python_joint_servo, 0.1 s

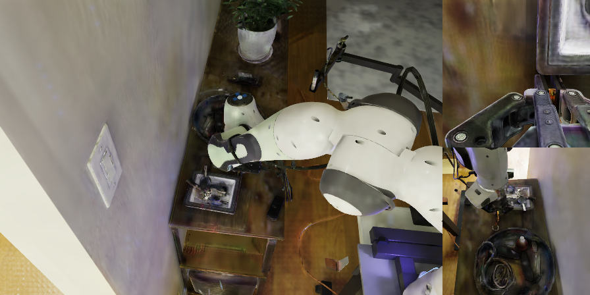R joints -8 52 -31 -100 35 141 38, 513 -385 19, -4 0 -100, 99 -10 -4, 10. Camera 489 334 1046, 7 -62 -78, -99 -12 0
arm.servo_j([-0.137, 0.900, -0.539, -1.743, 0.614, 2.459, 0.656])
arm.gripper.move(0.010)

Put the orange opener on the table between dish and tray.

arm.servo_j([-0.163, 0.912, -0.514, -1.727, 0.649, 2.487, 0.617])
arm.gripper.move(0.026)
